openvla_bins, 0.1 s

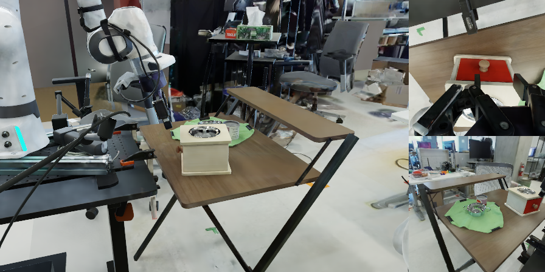R -112 -41 1024, 28 88 38, -13 -35 93, 52. Camera 486, 0 -93 -37

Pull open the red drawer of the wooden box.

131 136 131 128 131 127 150
